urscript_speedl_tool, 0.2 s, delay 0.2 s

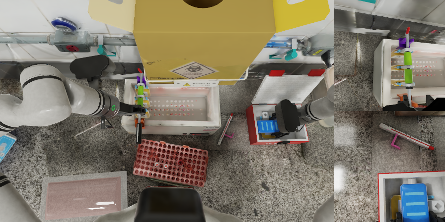R 421 800 179, -10 99 0, -2 0 100, 56. L -96 612 180, 30 94 17, 95 -30 -1, 39. Camera 845, 0 96 29, 100 0 0

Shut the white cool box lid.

speedl(in_tool([0.013, -0.004, -0.108, 0.02, 0.00, 0.01]), a=5) # right
rq_move(29) # right
speedl(in_tool([0.000, 0.000, 0.000, 0.00, 0.00, 0.00]), a=5) # left
rq_move(91) # left
